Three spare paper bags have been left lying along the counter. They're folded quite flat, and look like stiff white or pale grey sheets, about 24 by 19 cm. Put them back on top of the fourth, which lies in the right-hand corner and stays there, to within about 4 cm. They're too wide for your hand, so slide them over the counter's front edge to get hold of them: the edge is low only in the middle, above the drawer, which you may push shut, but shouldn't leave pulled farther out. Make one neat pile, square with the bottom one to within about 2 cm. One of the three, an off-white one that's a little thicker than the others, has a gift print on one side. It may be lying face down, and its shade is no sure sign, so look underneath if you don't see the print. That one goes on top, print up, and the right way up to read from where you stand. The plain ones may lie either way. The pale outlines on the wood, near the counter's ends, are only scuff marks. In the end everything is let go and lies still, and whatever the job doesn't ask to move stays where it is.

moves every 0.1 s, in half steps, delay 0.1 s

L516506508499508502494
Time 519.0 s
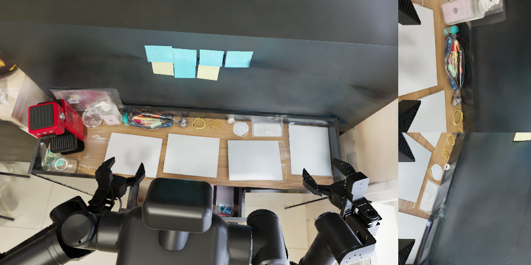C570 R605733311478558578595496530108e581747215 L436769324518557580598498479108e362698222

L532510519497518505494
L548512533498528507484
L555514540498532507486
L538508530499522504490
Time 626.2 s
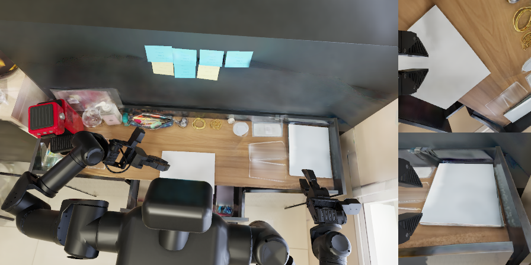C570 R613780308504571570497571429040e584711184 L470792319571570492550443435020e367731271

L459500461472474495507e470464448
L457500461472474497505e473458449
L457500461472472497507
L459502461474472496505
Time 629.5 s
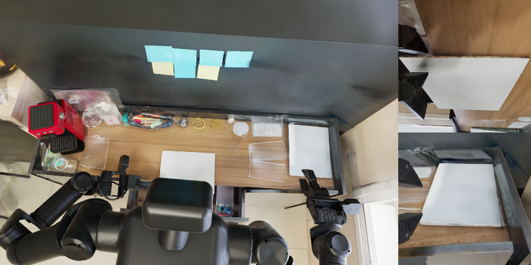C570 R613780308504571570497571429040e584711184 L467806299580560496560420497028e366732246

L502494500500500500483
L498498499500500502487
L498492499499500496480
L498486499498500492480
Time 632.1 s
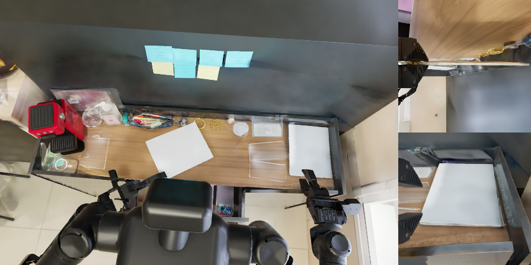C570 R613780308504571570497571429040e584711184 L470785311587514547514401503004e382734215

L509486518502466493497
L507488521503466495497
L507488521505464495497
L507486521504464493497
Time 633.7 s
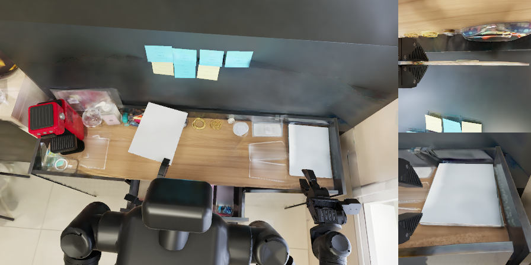C570 R613780308504571570497571429040e584711184 L473778325530500595500400500004e419740198

Le491504506
Le491504504
hold
hold
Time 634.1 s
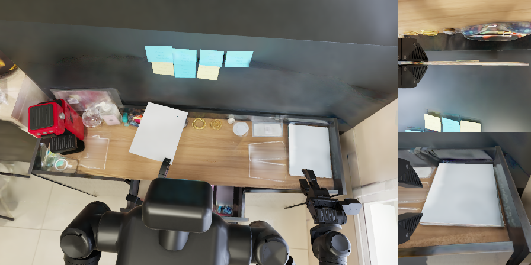C570 R613780308504571570497571429040e584711184 L473778325529499596499400500004e419741199

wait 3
R488500503502498501500
R476500504505496503500
R468500504505494503500
R468500504504494501500
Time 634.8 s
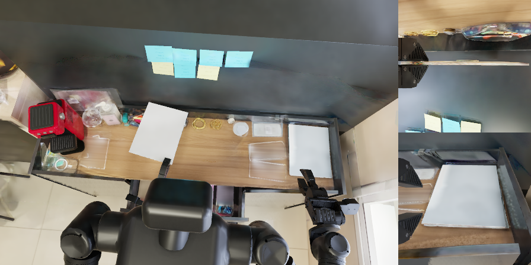C570 R611780309502569572497572431040e584711184 L473778325529500596499400500004e419741199

R476500504
R476500504504496501500
R472500505507494502500
R468500504505494503500
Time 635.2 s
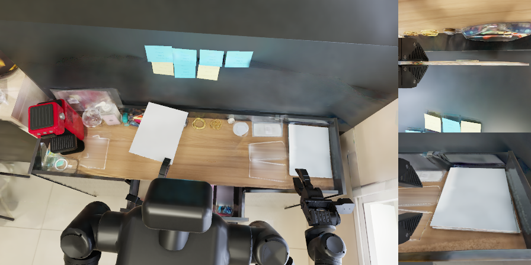C570 R605780310499566575499575434040e582712183 L473778325529499596499400500004e419741199

R468502502505496503500
R466500504505494503500
R468500504505494503500
R468498506504494501500
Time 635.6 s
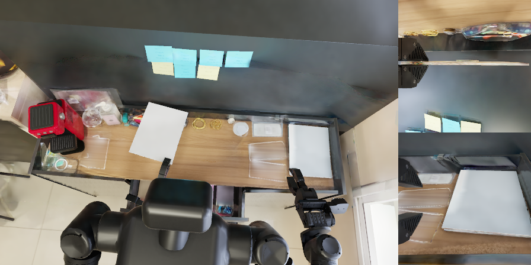C570 R600780311495564576500576436040e580712182 L473778325529499596499400500004e419741199

R474500502
R472500503504496501500
R470500503507494502500
R468500504505494503500
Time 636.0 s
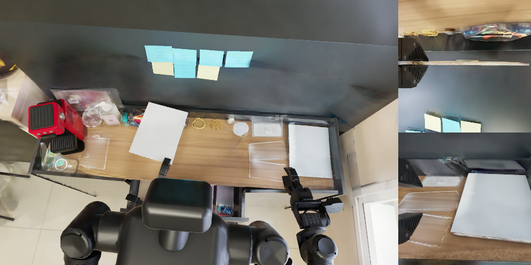C570 R594780311493562578502578438040e579712182 L473778325529499596499400500004e419741199

R470500503505496503500
R468498506505494503500
R468500504505494503500
R468498506506494500500
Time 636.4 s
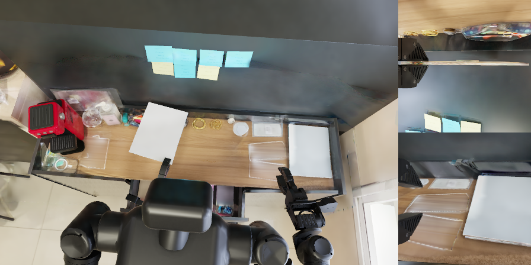C570 R588780312489559580503580441040e578713181 L473778325529499596499400500004e419741199

R472498505504496501500
R472498505505496503500
R470498505505494503500
R468498506505494503500
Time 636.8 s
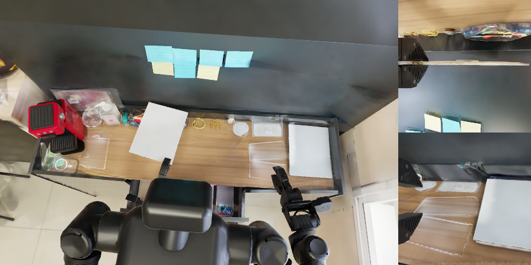C570 R582780313485556581504582444040e576713181 L473778325529499596499400500004e419741199

R469498508507494502500
R467498506507494502500
R468498504504496501500e504494501
R468498506504496501500e506494500
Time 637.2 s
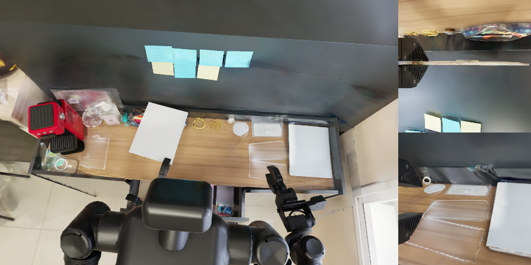C570 R577780314482553583505585447040e576714181 L473778325529499596499400500004e419741199

R470500503505494503500
R472500505505494503500
R472502505504494501500
R468500506504494501500
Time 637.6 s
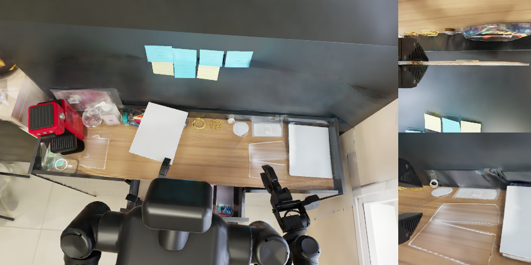C570 R571780314478550584506586450040e576714181 L473778325529499596499400500004e419741199

R468498504505494503500
R467496506505494503500
R468498506505494503500
R467496506507494502500
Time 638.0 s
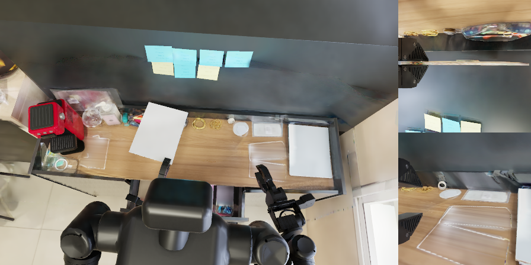C570 R566780315474547584506588452040e576715181 L473778325529499596499400500004e419741199

R474498504504496501500
R474500504504496501500
R471498507507496502500e507502504
R468498506505496503500e507502504
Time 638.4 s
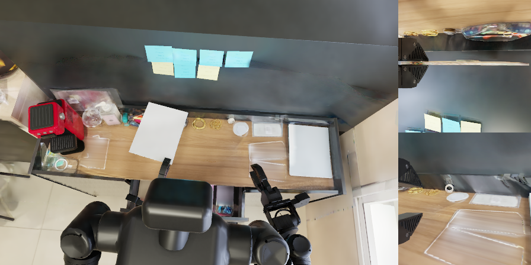C570 R560780316472544585507590456040e575716181 L473778325529499596499400500004e419741199

R468500504505494503500
R466498504505494503500
R468500506504494501500
R468498506504494501500
